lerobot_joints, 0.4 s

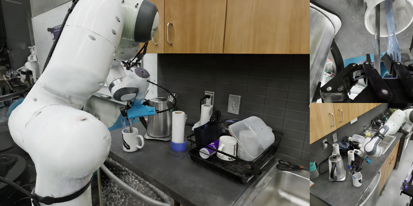R joints 9 29 38 -119 48 176 -81, 508 479 167, 21 60 -78, -94 34 0, 33. Camera -99 -395 520, 65 72 -25, 74 -67 -1
{"j1.pos": 8.7, "j2.pos": 28.7, "j3.pos": 37.6, "j4.pos": -119.3, "j5.pos": 48.2, "j6.pos": 175.7, "j7.pos": -80.5, "grip.pos": 37}

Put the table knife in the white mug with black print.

{"j1.pos": -3.7, "j2.pos": 11.3, "j3.pos": 44.9, "j4.pos": -129.9, "j5.pos": 56.4, "j6.pos": 165.9, "j7.pos": -84.8, "grip.pos": 37}
